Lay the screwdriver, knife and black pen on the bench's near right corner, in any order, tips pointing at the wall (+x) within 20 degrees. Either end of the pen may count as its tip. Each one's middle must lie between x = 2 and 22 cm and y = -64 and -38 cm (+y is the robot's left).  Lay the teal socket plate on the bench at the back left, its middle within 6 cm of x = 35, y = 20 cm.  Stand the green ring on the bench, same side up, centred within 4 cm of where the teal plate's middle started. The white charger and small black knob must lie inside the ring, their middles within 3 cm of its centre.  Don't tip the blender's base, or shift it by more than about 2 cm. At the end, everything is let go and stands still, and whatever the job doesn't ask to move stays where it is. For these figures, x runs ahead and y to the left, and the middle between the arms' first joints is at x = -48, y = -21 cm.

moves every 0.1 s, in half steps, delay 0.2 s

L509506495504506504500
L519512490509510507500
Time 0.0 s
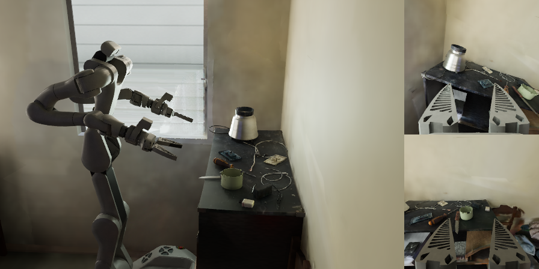C521 R472669628593534488486503401119e314630669 L486673755591541490502471404119e325633765

L532514482511518509500e555574576
L542518481515524510500e579590592
L549518472517530510500
L555516470517530508500
L557518469517532508492
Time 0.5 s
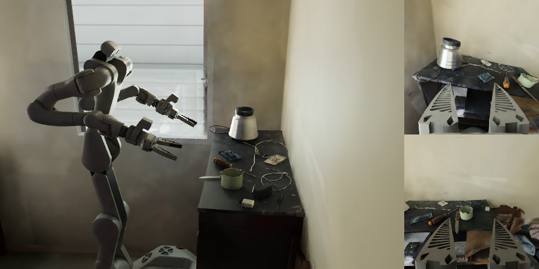C521 R472669628593534488486503401119e314630669 L492680752584551481489481402119e338645778

L555518472515534508492
L556518476515534506491e629514604
L556520478515534504495e619486605
L555526486514534502492
L550526478512536503494
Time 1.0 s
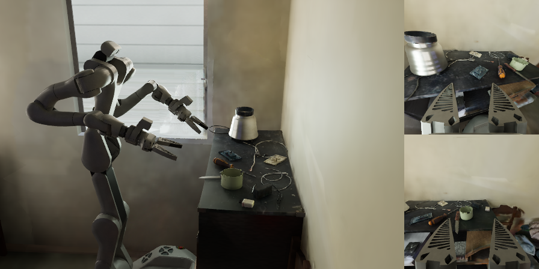C521 R472669628593534488486503401119e314630669 L504686744572560465463491408106e369655799

L552524476510538501494
L554522480508538501500
L555522486508536499500
L555520488507534495500e592436544
L538508496506520495500e557458526
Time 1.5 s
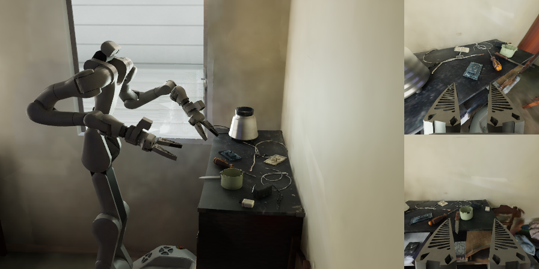C521 R472669628593534488486503401119e314630669 L516696736553565446432496427097e394644817

L534504498502518496500
L528510485500522498500
L536508494502520496500
L530500497501514494500
L526500499502510496500
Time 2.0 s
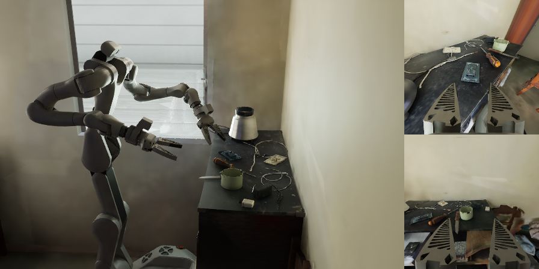C521 R472669628593534488486503401119e314630669 L522699734544565439420498440097e407637821

L518502496500510496500
L518500496500508496500
L514502496500508498500
L514500496500508498500
L516500498500506496500
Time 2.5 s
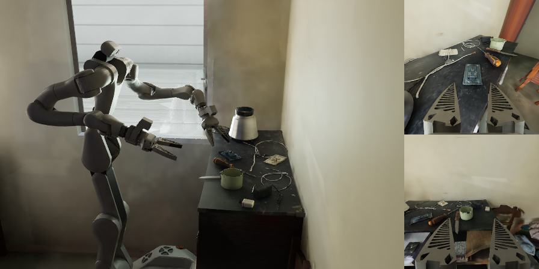C521 R472669628593534488486503401119e314630669 L525701733540564435415499447097e414635821

L514500496500506498500
L509500495
L508496499
hold
hold
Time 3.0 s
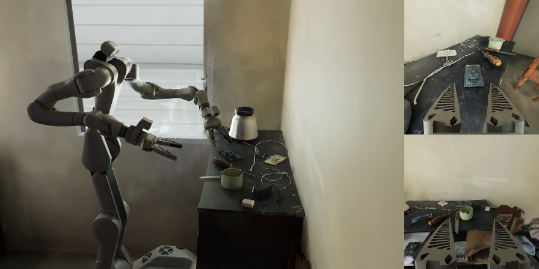C521 R472669628593534488486503401119e314630669 L527701732539564434414500449097e417635820

hold
L499502494
L499508488500498498500
L502516480
L501520478
L504514481500498500500
L511510487
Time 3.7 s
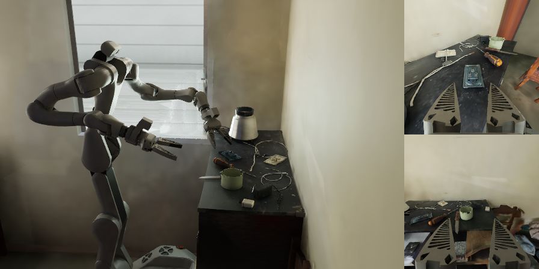C521 R472669628593534488486503401119e314630669 L527704729540564434414500449097e418637819

L508512485
L509512487
L509510491
L509512491
L511512489
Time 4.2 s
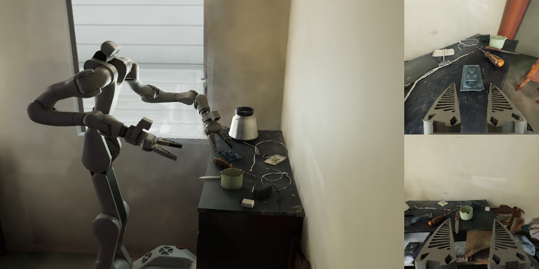C521 R472669628593534488486503401119e314630669 L529708725540564434414500448097e419639816

L509508489
L507506491
L504504496
L500504500
L500510496
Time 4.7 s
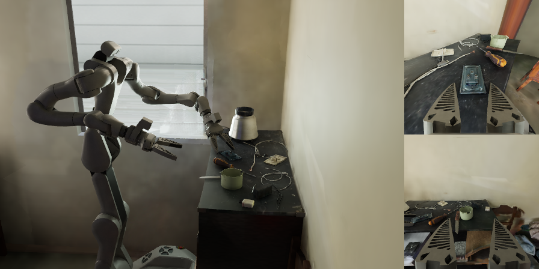C521 R472669628593534488486503401119e314630669 L530708724540564434414501448097e421640815

L501510494
L501512492e501508494
L500508498e498506496
L500508496
L500506498
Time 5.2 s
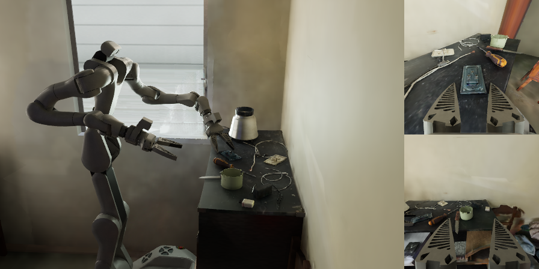C521 R472669628593534488486503401119e314630669 L531709723541563434414501448097e421640815

L498506500
L496504502500498500462
L496504502500498500462
L499506506500498502481
L501506506500498502487
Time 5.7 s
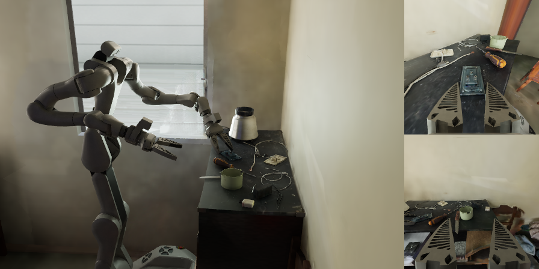C521 R472669628593534488486503401119e314630669 L530708723541563434414501448073e421641815

L501506506502498502487
L501506506502500500487
L501506506
L500506504
L500506504
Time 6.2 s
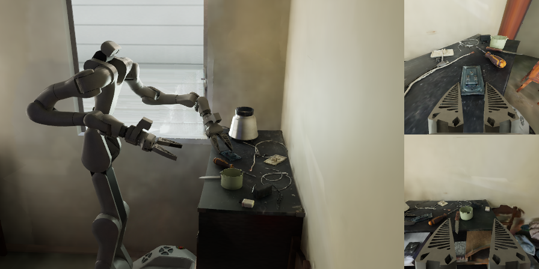C521 R472669628593534488486503401119e314630669 L530708723540563434414500448073e420641815

L500506504
L500500500
hold
L500500502
hold
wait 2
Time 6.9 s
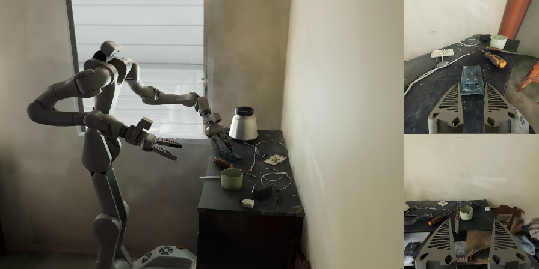C521 R472669628593534488486503401119e316633668 L530708723541563434415501448073e420641815

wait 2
R511504493500500504500 L500486502498492500490
R523510487503502508500 L502472504498486500490
R538512480503502512500 L504458500498478500490
R547514473504502514500 L510450501498472502490
R557512471506504513491 L519450504496468502490
R561512471506504515491e663630447 L531450509496466500490
R565510467504504516485e685612441 L542458511496466500490
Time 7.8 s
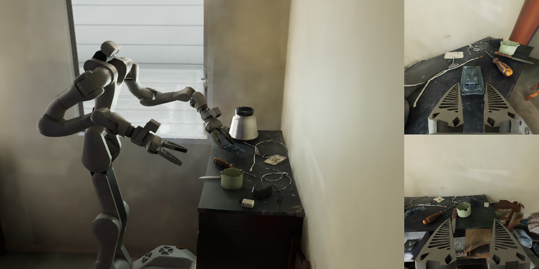C521 R482676622587548488483506402112e335654662 L536697727556564447431501428073e417646812

R564510465501504510490 L552462512496466500490
R542500479503502508500 L532474502496480500490
R537508476504502514489e579516326 L537476504496480498490
R546518461502506522489e602506299 L553480520498470498490
R560524445503508528484e632496300 L563480523496466498490
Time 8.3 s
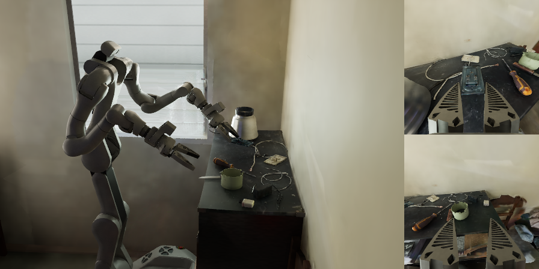C521 R493679619583554489482508402090e361668643 L547692732567564463452500412073e420654801

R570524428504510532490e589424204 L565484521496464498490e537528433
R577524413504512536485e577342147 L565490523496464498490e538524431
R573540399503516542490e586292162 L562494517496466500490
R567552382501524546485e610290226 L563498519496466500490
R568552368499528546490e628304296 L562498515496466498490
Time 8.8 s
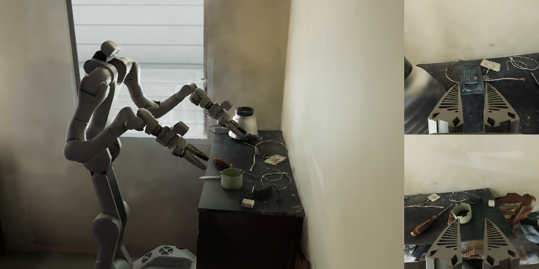C521 R506682620577564496485512402063e375658610 L564691742576564487483500401073e427660784

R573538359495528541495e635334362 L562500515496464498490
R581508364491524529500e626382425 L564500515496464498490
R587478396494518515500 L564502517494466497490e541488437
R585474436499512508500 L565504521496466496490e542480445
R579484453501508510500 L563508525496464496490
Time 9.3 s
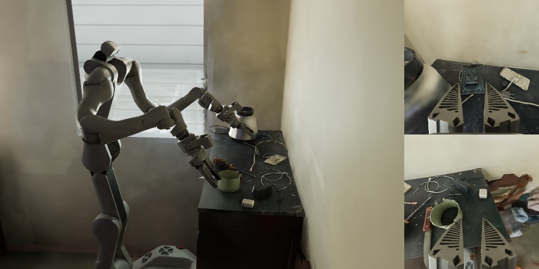C521 R518695602554583487469506405055e397635585 L578693749577563509512500401073e436661767

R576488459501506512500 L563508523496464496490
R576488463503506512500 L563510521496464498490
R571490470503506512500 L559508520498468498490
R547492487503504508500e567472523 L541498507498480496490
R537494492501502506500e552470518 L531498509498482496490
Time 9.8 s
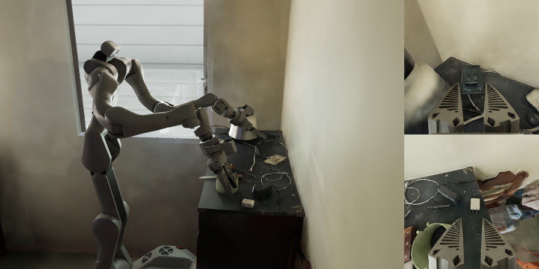C521 R533698591541590486462502407055e419628588 L592699758570563533543499410073e448653756

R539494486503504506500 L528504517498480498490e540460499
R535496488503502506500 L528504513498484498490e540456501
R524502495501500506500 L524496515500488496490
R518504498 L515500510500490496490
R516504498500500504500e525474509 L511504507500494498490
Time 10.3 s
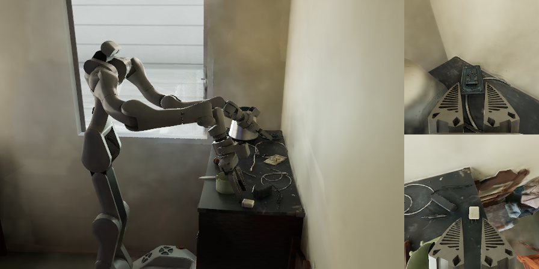C521 R540699587535593486460501408055e433623594 L598701763565563542556498417073e457644753

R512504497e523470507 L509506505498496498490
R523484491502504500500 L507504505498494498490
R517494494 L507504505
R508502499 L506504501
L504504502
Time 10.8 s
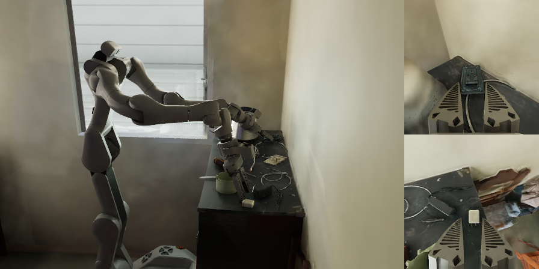C521 R543700586532594486459501409055e438619597 L599703764564563544558498419073e460640753

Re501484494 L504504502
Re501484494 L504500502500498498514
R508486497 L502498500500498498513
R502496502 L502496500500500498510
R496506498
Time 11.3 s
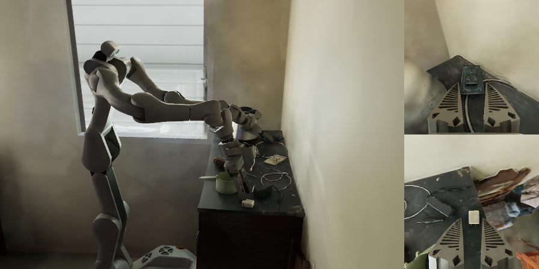C521 R544699587533594486459501409055e439618597 L600704764564563545559498419083e461639753

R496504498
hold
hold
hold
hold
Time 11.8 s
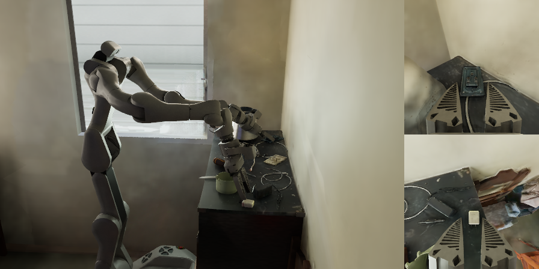C521 R543700586532594486459500409055e439617597 L600704764564562545559498419084e460640753

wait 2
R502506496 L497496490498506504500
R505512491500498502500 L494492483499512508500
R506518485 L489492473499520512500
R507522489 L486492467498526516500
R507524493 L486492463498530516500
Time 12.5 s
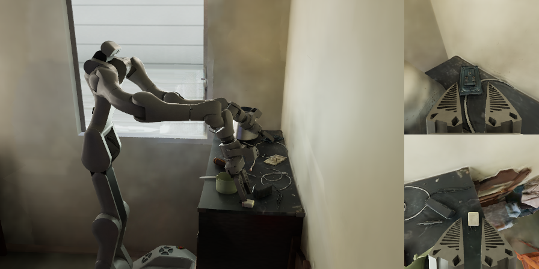C521 R544702585532594486459501409055e440617598 L599702760564566539552500415084e459641754

R506524495 L486490461500532516500
R504520498 L486494461500534514490
R502516498 L490494461497534512490
R500510500 L490496463499534510484
R500506500 L492494463499534508490
